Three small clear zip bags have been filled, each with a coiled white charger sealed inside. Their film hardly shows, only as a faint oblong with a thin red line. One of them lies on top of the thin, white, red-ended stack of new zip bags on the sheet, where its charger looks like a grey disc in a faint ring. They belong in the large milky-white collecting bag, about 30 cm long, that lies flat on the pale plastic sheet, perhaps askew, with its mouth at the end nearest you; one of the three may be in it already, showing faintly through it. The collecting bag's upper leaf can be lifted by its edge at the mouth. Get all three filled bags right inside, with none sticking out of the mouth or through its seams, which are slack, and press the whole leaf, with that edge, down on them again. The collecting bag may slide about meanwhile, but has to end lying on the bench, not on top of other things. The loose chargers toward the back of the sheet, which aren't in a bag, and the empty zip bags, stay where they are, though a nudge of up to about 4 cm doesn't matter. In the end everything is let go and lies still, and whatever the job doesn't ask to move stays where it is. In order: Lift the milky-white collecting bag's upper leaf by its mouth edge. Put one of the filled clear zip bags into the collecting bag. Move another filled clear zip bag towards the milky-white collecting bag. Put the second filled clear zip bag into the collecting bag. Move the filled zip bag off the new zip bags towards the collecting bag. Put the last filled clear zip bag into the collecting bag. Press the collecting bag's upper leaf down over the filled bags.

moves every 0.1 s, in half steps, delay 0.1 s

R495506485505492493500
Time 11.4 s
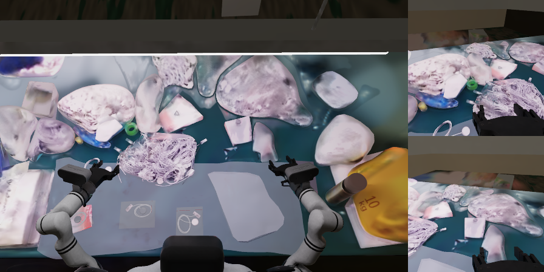C564 R570764354480558579597499526064e569753254 L408766351523560577596499473065e408753255

R492514471508486488500
R488520464508486488500
R488520464507484486500
R487522458509482484500e497500429
R488524453513480483500e498496421
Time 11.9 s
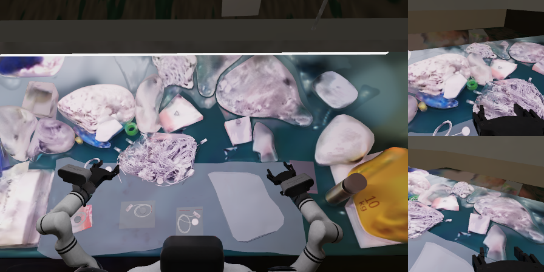C564 R567767347475555580591485538064e567754245 L408766351523560577596499473065e408753255

R493526446512478481500
R489528447510480481500
R485526448510478481500
R485526448513478483500e490484433
R487526448513478483500e494478432
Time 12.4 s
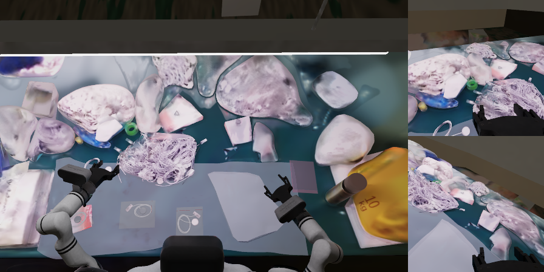C564 R563773334468550580575462554064e563753229 L408766351523560577596499473065e408753255

R492528444510480481500
R489526447510480481500
R485526448512478481500
R485526448512478481500e496476454
R485526448510478481500e503474454
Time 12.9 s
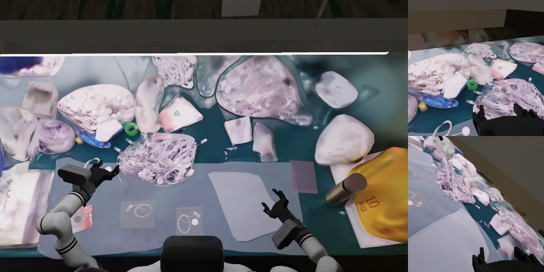C564 R560780321460548578553442562064e560749217 L408766351523560577596499473065e408753255

R490526445510478479500
R489526447510478481500
R485526448511478483500
R485526448512478481500
R483524448512478481500e500480473
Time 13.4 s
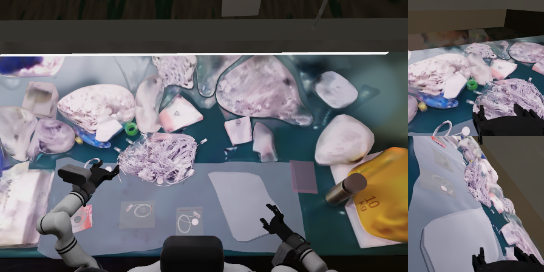C564 R556787308453548574526427563064e559745209 L408766351523560577596499473065e408753255

R483524448510478481500e504478472
R491528447510478481500
R489530449511480483500
R490530453509482484500
R489528459507484486500
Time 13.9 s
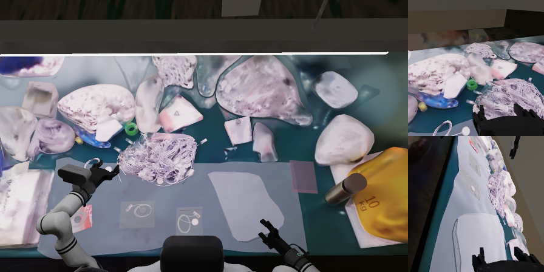C564 R553794295447549569499418557064e558742204 L408766351523560577596499473065e408753255

R495520475505490493500e508488490
R495516478503494495500e510488490
R500516480503494493500
R498518480503494493500
R498510488
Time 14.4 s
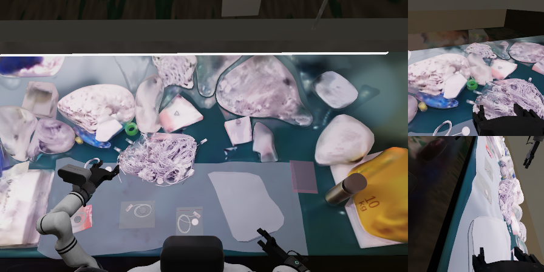C564 R551799288445550567487416552064e558740202 L408766351523560577596499473065e408753255

R498508490500498500500
R498510490502496500500
R498510490502496498500
R498508492e509492494
R498510490502496498500e511492494
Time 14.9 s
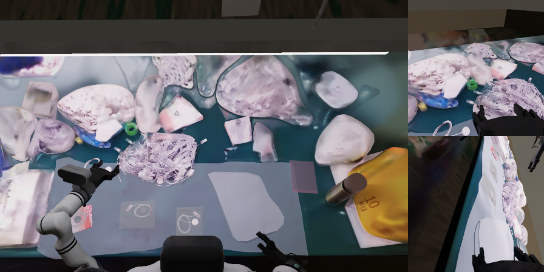C564 R551801286444550566484415551064e559740202 L408766351523560577596499473065e408753255

R504510491
R501506496
hold
hold
hold
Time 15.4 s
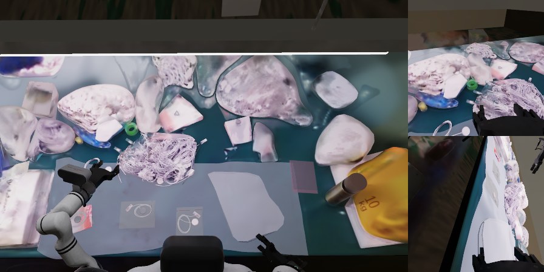C564 R551803284444550565483415550064e560739202 L408766351523560577596499473065e408753255

R499504504
R498508509
R500508508
R500508508
R500510508500498498500
R498510509
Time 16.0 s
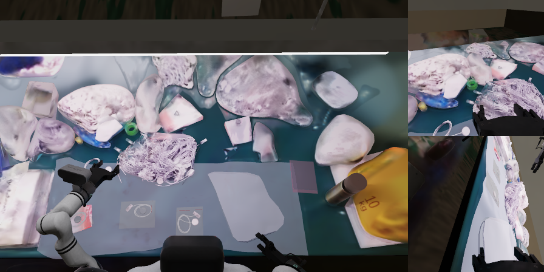C564 R551804286443550565482415550064e560740203 L408766351523560577596499473065e408753255

R500510508
R500512508
R500510508
R499508504e510496500
R500508502e510496498
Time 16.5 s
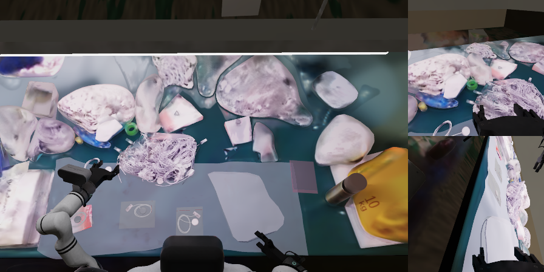C564 R550807288443550565482415550064e561741205 L408766351523560577596499473065e408753255

R504510499
R502510502
R500510502
R500510500
R500510500
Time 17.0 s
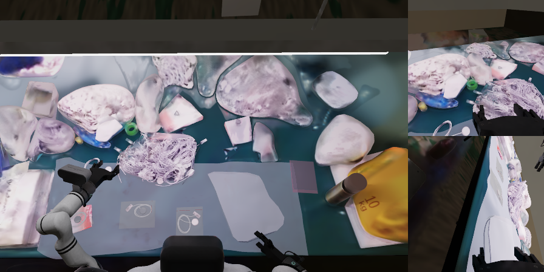C564 R551809288443550565482415550064e563741205 L408766351523560577596499473065e408753255

R500510502
R500500500
hold
R502500498
hold
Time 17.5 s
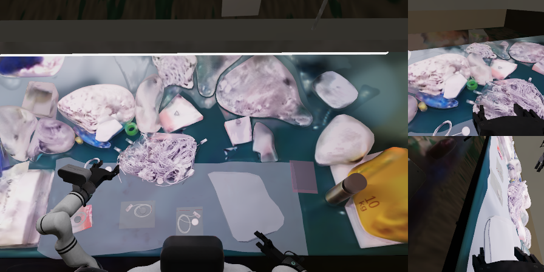C564 R551809288443550565482415550064e563741206 L408766351523560577596499473065e408753255

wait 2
R499496504500500502500
R498492511
R495494517
R494498520
R492500520
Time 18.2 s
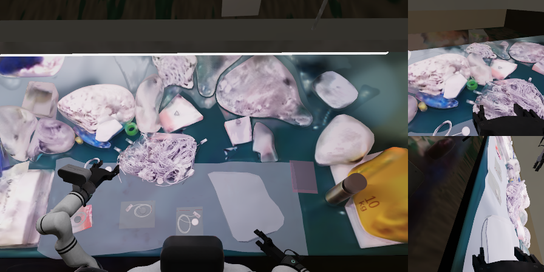C564 R550808290443550565482415550064e563741206 L408766351523560577596499473065e408753255

R492498520
R492498520
R492500520
R495488513
R497476507
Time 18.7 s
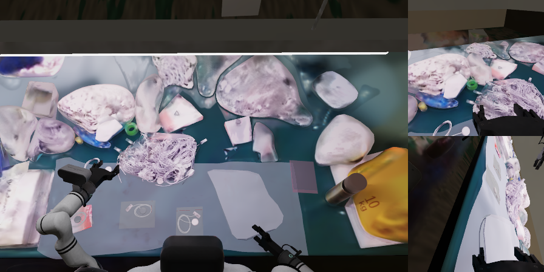C564 R549807294443550565482415550064e563743207 L408766351523560577596499473065e408753255

R498488509e506490491
R497504513e508496500
R495510515
R495512517
R494502511500502500460
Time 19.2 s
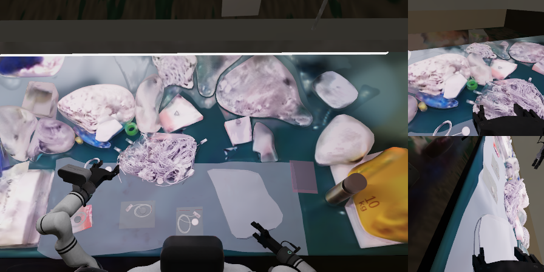C564 R548806297443550565482415550064e564742207 L408766351523560577596499473065e408753255

R497490503500502500460
R498484498500500500460
R499486496500500500467
R499486496500500500479
R501486496500500500494
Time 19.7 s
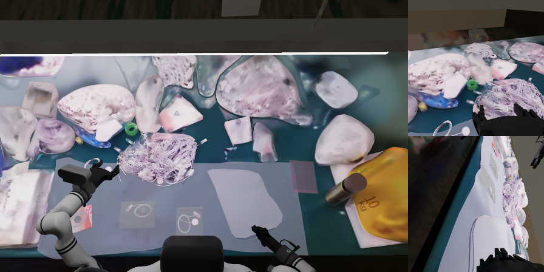C564 R547804298443550565483415550003e564742207 L408766351523560577596499473065e408753255

R501484496
R501484496
R500490498
hold
hold
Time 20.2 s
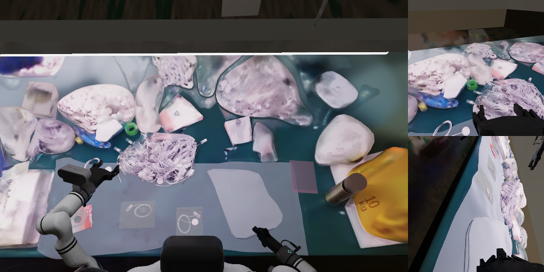C564 R547801297443550565483415549000e564740205 L408766351523560577596499473065e408753255

hold
R502506500489500496540
R503510497478500492540
R507512496475498487540
R507514496472498485536
R507516496472498485523
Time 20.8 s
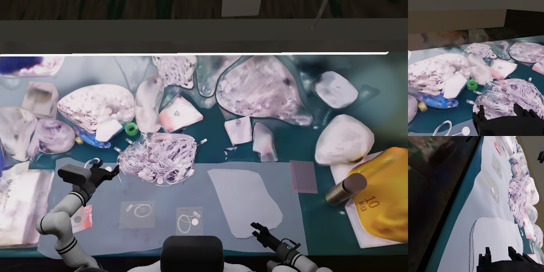C564 R547803296446562557480425563047e568738205 L408766351523560577596499473065e408753255

R505516497472496485511
R504516501477496487500
R503514503483496489500
R500514502486498493500
R498514502489498494500
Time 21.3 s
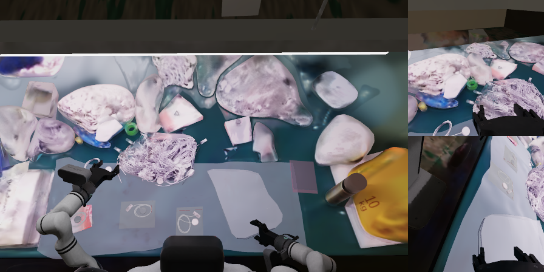C564 R548807296453578541474443578063e577738211 L408766351523560577596499473065e408753255

R498514502491496496500
R499514504491498496500
R501510504493500495500
R498504502
hold
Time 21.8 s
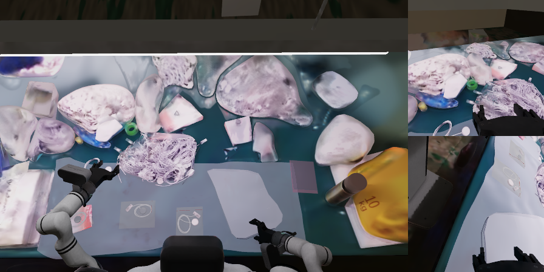C564 R548810296455582535471450582063e580739216 L408766351523560577596499473065e408753255

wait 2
R498502500
R496504501500498502500
R498506502
R498504502
R498504502
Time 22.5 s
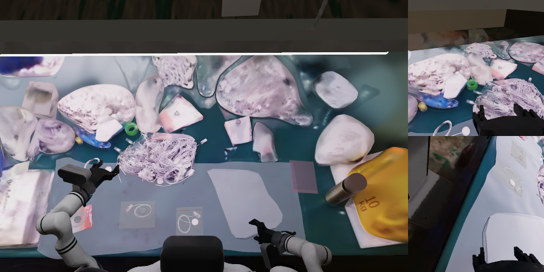C564 R548811296455582534471450582063e580739216 L408766351523560577596499473065e408753255

R498506500
R500506500
R500506500
R502506502
R500506500
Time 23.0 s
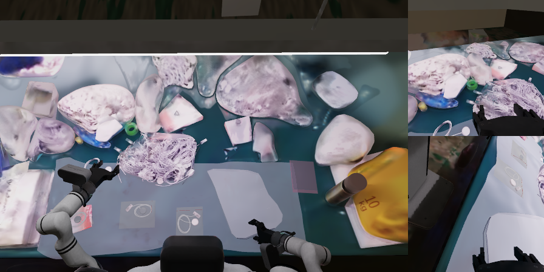C564 R548812296454582534471450581063e579740216 L408766351523560577596499473065e408753255

R500504502
R500504500
R500500500
hold
hold
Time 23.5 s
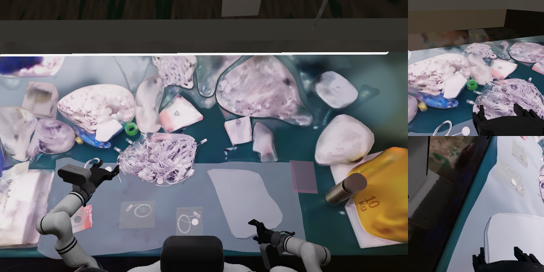C564 R548813296454582534471450581063e579740216 L408766351523560577596499473065e408753255

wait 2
R499498506504500501500
R498496511507500503500
R499498513507502503500
R498498511505502503500
R498496509
R499494506
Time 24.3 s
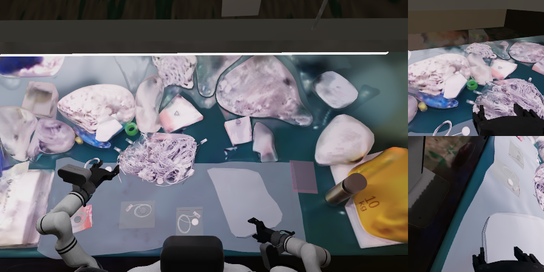C564 R547812298453580538472446579063e578740215 L408766351523560577596499473065e408753255

R499488506504500501500
R499484504509500502500
R500478500513500503500
R500474498518500506500
R502472498520502508500
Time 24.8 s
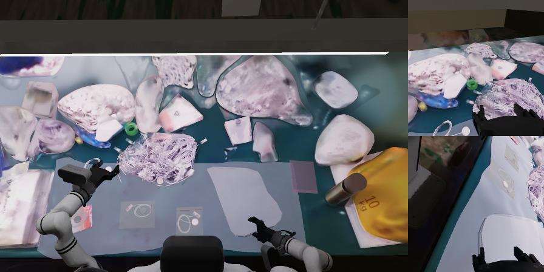C564 R547808299451576543472439574063e576740213 L408766351523560577596499473065e408753255

R503472497521504510500
R503484497511502506500
R502496500
hold
hold
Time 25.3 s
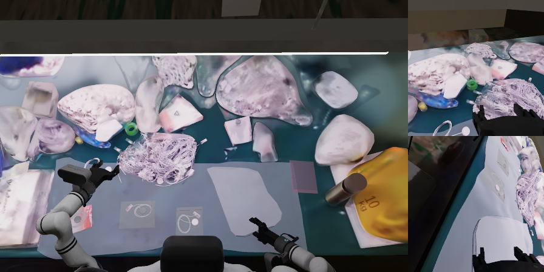C564 R547804299448568552476431568063e573738207 L408766351523560577596499473065e408753255

L515504493497500497500
L530510486494500493500
L543516479490500492500
L546516476490500490500e503502487
L550516477490502490500e499502484
L548518474490500490500
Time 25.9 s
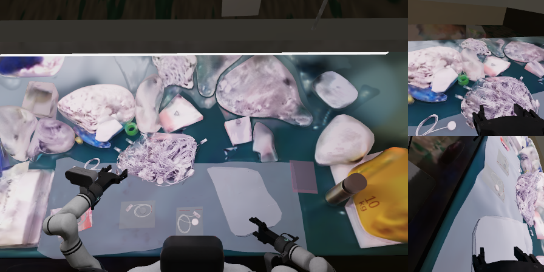C564 R547804299448568552476430568063e573738208 L417769347527563572596490473065e410754253

L550516473488500490500
L553518472487500488500
L552516477490500490500e498502482
L554518474489500488500e491500477
L546516474490502490500
